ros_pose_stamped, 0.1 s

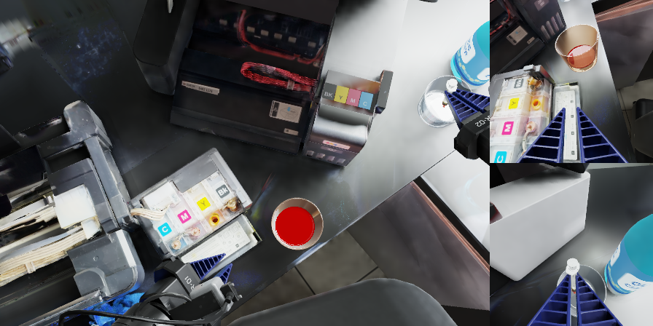R 350 -377 100, 83 21 -51, 24 -97 0, 8. L 206 28 52, 39 -72 -58, -92 -28 -27, 17. Camera 171 6 929, 20 -6 -98, -28 -96 0
right_pose: {position: {x: 0.3496, y: -0.3766, z: 0.1002}, orientation: {x: -0.862, y: -0.106, z: -0.492, w: 0.062}}
right_gripper: {position: 0.0083}
left_pose: {position: {x: 0.2061, y: 0.0283, z: 0.0525}, orientation: {x: 0.676, y: -0.576, z: 0.429, w: 0.164}}
left_gripper: {position: 0.0173}

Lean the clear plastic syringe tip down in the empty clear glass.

right_pose: {position: {x: 0.3537, y: -0.3780, z: 0.0917}, orientation: {x: -0.869, y: -0.110, z: -0.479, w: 0.063}}
right_gripper: {position: 0.0000}
left_pose: {position: {x: 0.2047, y: 0.0262, z: 0.0428}, orientation: {x: 0.682, y: -0.579, z: 0.419, w: 0.154}}
left_gripper: {position: 0.0171}
